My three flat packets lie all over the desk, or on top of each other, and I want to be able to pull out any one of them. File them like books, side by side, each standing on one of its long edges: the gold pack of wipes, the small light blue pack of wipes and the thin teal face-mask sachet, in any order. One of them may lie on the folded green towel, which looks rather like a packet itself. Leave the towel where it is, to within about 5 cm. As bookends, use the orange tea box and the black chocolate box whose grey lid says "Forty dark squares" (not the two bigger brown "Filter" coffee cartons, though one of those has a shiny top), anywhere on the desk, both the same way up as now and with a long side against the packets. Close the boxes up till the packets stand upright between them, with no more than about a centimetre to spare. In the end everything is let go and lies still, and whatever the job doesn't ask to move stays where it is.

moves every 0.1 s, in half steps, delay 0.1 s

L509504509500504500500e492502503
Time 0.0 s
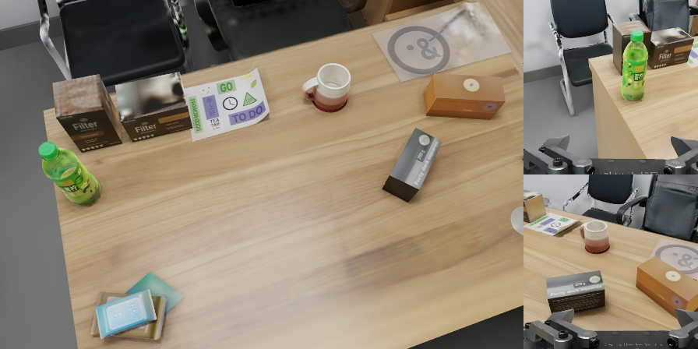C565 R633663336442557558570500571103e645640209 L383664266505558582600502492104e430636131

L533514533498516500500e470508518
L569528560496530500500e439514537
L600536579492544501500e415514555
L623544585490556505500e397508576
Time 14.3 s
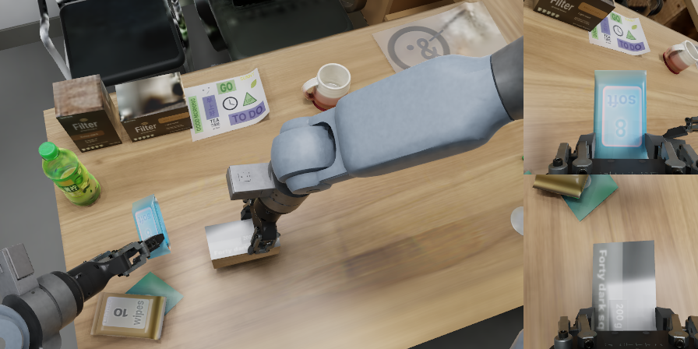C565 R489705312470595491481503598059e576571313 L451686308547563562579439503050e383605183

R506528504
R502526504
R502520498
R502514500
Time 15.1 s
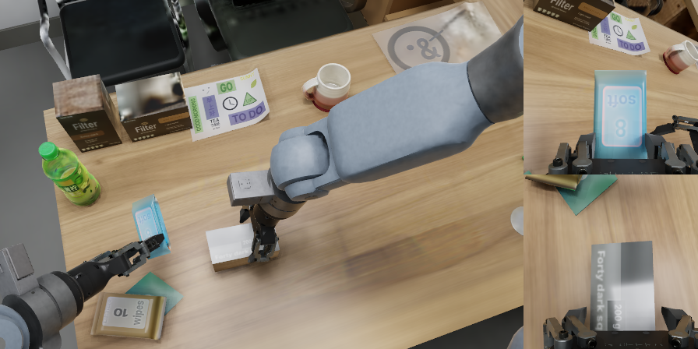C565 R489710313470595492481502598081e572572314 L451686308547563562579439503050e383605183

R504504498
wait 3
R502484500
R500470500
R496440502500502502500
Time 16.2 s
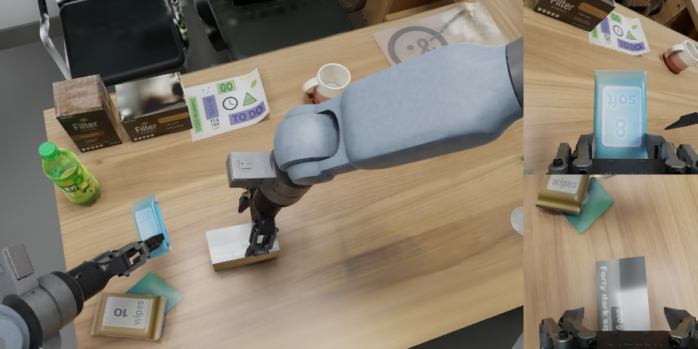C565 R488696313467594490487506599084e578564308 L451686308547563562579439503050e383605183

R478474502487528517464
R474478498485530517474
R474478498485528517492e526508500
R472478496484528519500e526508498
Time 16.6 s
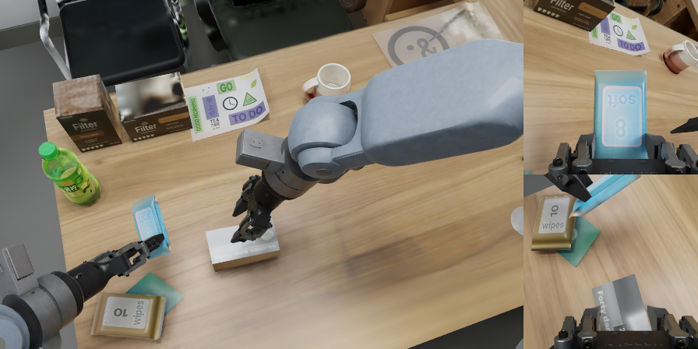C565 R484691313455589489507515599049e584564307 L451686308547563562579439503050e383605183

R478480500485528517500
R478480498485528517500
R474478498485530517500
R474478494485528517500
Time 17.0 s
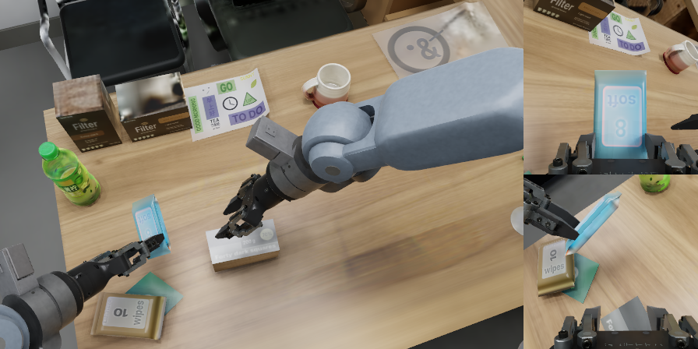C565 R478686313441580492528530591049e591568308 L451686308547563562579439503050e383605183

R474478494485528517500
R476478496485528517500
R474478496485528517500
R474478496485528517500
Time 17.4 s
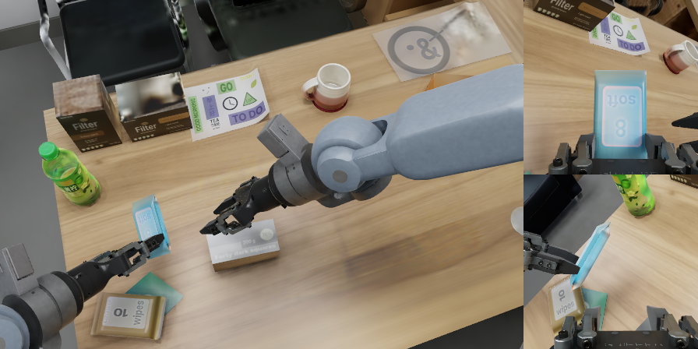C565 R474682313431573496540542581049e595571308 L451686308547563562579439503050e383605183

R474478494485528517500
R476478494485528517500
R476478494485528517500
R474478494485528517500
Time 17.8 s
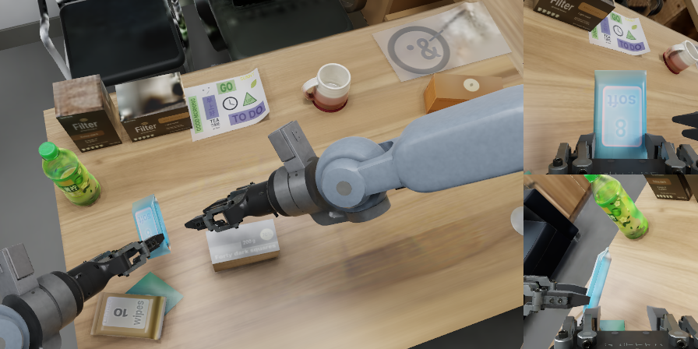C565 R469678314423564505551556565049e599577309 L451686308547563562579439503050e383605183

R474478494484528519500e517548513
R476480494487526517500e517556515
R479482492485526515500
R483484493489518511500
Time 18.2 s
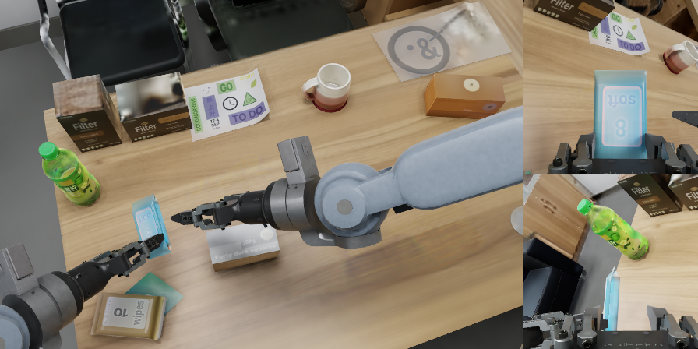C565 R464674314418555516555569547049e602585312 L451686308547563562579439503050e383605183

R489490493493510507500e511542509
R492494495498504504500e512534505
R496496498
R498494500
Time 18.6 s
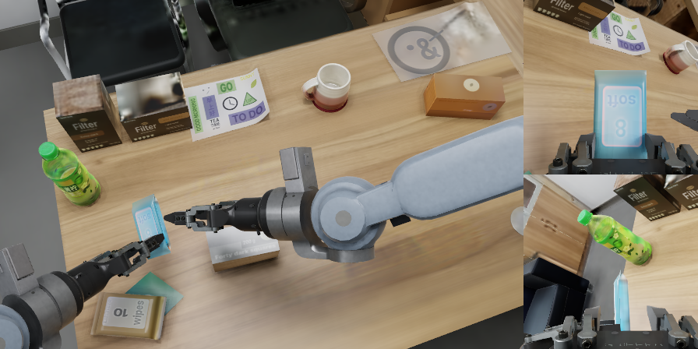C565 R462673313417552519555573540049e603591313 L451686308547563562579439503050e383605183

R498496500
hold
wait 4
R494504503
R485510507
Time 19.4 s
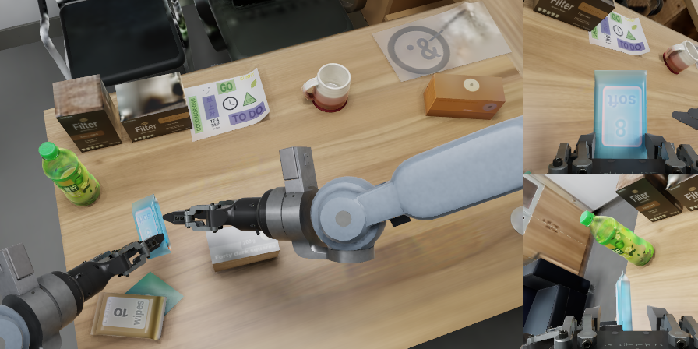C565 R462673313417552519555573541049e602593314 L451686308547563562579439503050e383605183

R471518512e478538518
R461524515e472548522
R461528515
R463524515
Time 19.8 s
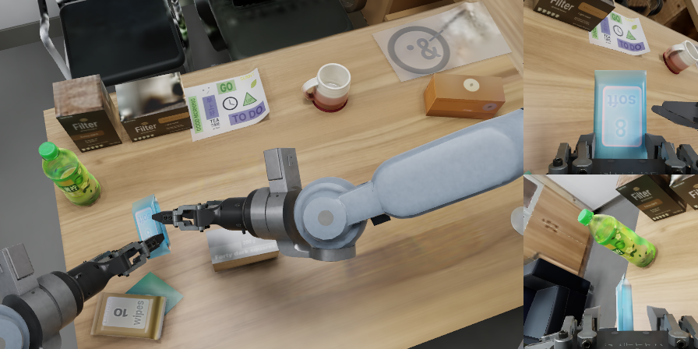C565 R455677315417552519555573541049e597598317 L451686308547563562579439503050e383605183

R471516512
R481510508e493536507
R492506505500500500460e506532502
R498504502498502502460
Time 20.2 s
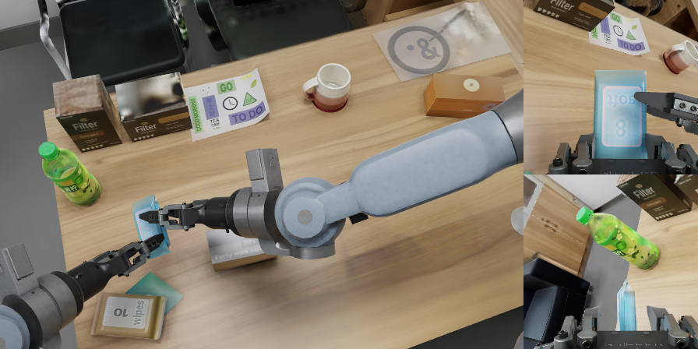C565 R451680316417552519555573541038e593602319 L451686308547563562579439503050e383605183

R500500502500502500469
R500498502500500500488
R498496500500498502494
R498496500500498502495
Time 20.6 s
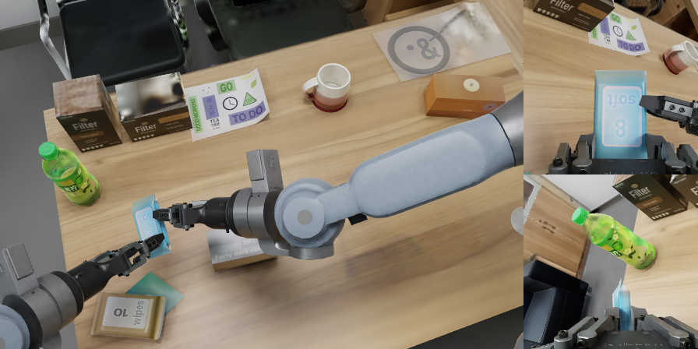C565 R451680316417552520555573540012e593604319 L452686308547563562579439503050e383605183

R498496500500500500495
R498496500 L498500500500500500525
R498496500 L498500500500500500525
R498496500 L500500500500502500518
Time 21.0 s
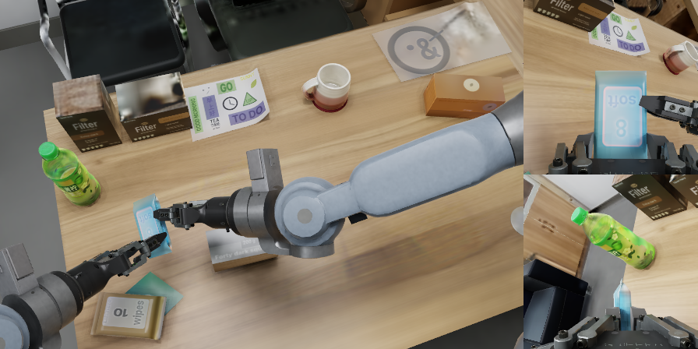C565 R451680316417552519555573540011e593604319 L451686308547563562579439503062e383605183

L500500500500502500505
hold
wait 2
L491488491
L484478479
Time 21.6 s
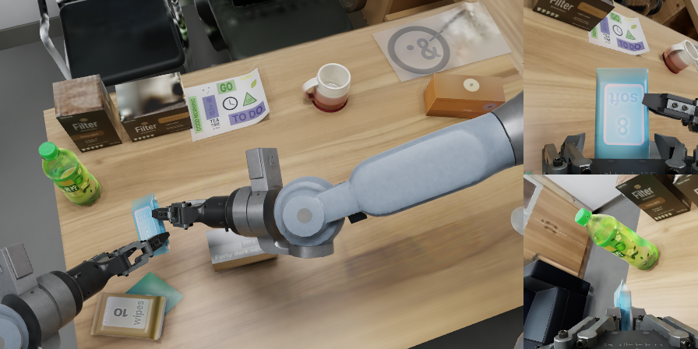C565 R451679316417552519555573540010e593604319 L451685308547563561579439502073e383602183

R502502502502496498500 L473470466500502502500
R506502502502494496500e512510497 L470464455500508504500
R503500506e514516497 L476478472500504504500
R507502507504490494500 L482496480501512508527
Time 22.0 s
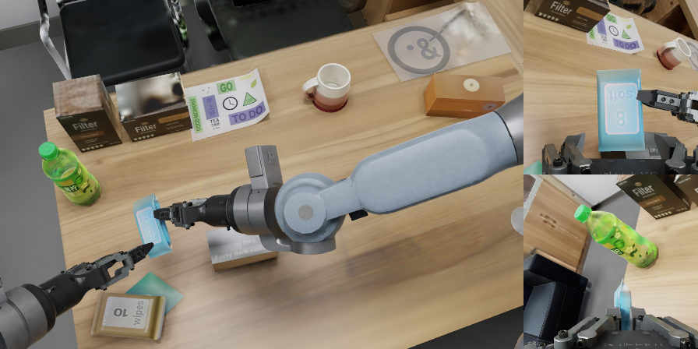C565 R451679317417553518555572542010e594604319 L446679302548564560580440500073e388584181

R513506509509482491500 L486502477503526510527
R520502522513480487500 L477508482505530514519
R522506522513476485500 L477514488507532517505e494498518
R520504524515476485500 L483518491505532516500e492500525
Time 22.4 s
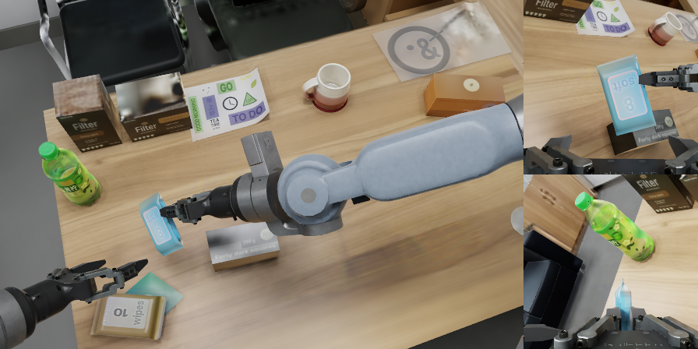C565 R454681318420559510554565554010e596601318 L444680297554566553583447482100e390581181

R524506526515478485500 L481520488505532516500
R522506522513476485500 L483518489505534516500
R522506522513476485500 L483518489505534516500
R522506524513476485500 L483516491505532514500e495486536
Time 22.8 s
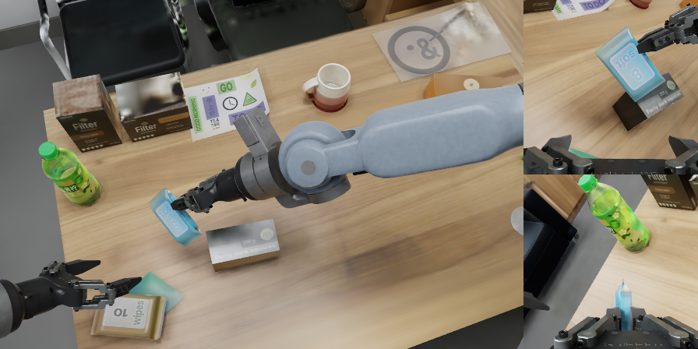C565 R459682321425566502549553569010e597595317 L441683294557571541581459458100e388582185

R522506522513474485500 L483518489505532514500e500474542
R522506524513476485500 L483520489504534518500
R522506524513476483500 L485518489505534516500
R522506520515476483500 L485516489505534516500
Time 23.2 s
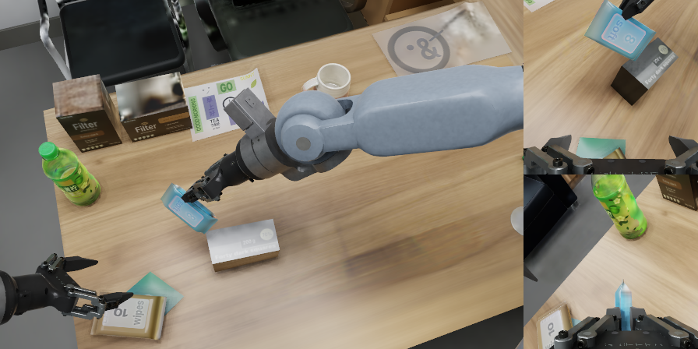C565 R463683325433574495540541582010e594589316 L438687291557577529572470437100e387580192

R520504522515476485500 L483518489505534516500
R522506520513476485500e458444492 L485518489505534516500
R522508522513476485500e449434488 L485518487505534516500
R526506526515476483500 L487518487505534516500
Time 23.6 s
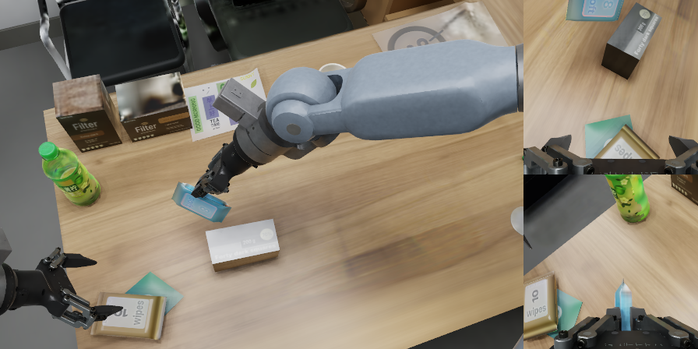C565 R468684328444582491525527593010e587581315 L434691288553583517554482418100e387577200

R526508524513476483500 L487518487505534516500
R524506522513476483500e447448485 L487518487505534516500
R524506522513476483500e438440479 L485516487503534514500
R526504526515476483500 L487516487503534514500
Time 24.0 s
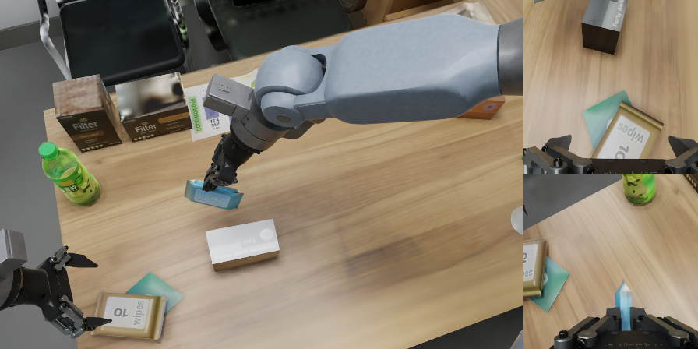C565 R472686331454588490511517598010e579572313 L432694286546588508536490407100e388574206

R526506526515476483500 L485518489505534516500
R522506520513478485500e451466482 L489516487505534516500
R519504518511482487500e452466480 L493514487505528512500
R519504518509486489500 L497510490503522508500
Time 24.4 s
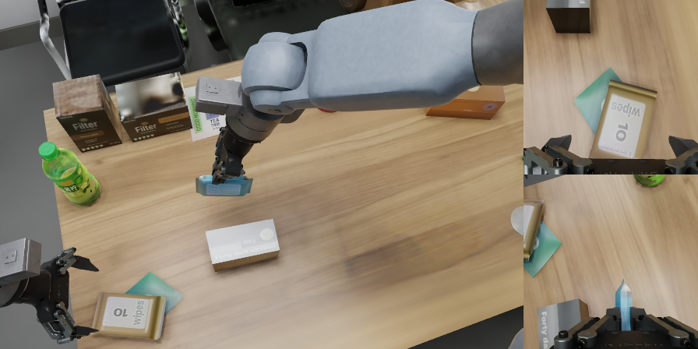C565 R476687335466594492495507600010e570565310 L428697284537593501513496401100e390571211

R515502513507488491500 L497510492501518508500e510484519
R511502511507490493500 L497508494501516508500e510484519
R509502511506490495500 L497508492501516506500
R511504509504490494500 L497510492501516506500
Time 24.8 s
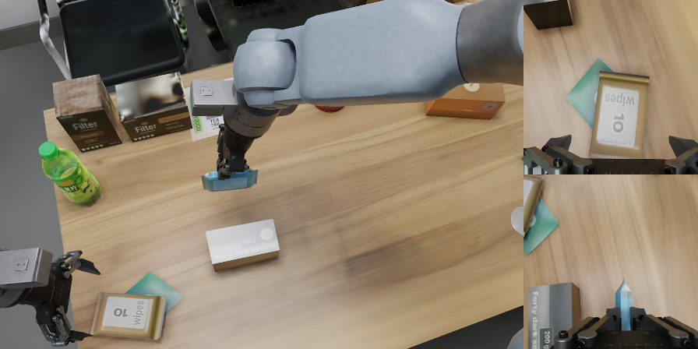C565 R478687337472596494487503599010e565563308 L427699282531595498500498400100e392568214

R509502509504492494500 L499508494501514506500
R507500509504494494500 L500506496501514506500
R505500506502496496500 L500504496502508502500
R504500504 L502502498
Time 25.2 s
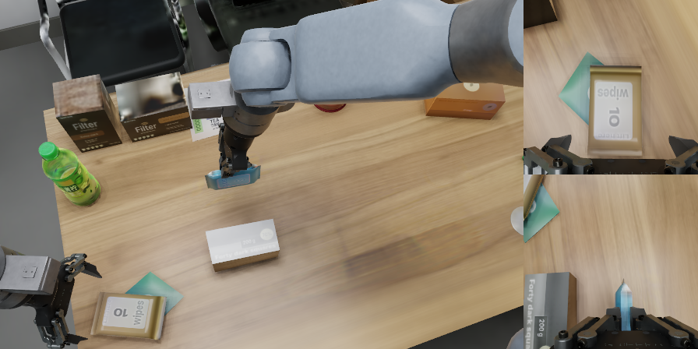C565 R480688338475597495481501598010e563562308 L426700281526596497490499400100e392567216

R504500502
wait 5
R500514500 L504510500
R498526498 L506522501
R499552494500498500500 L508540499
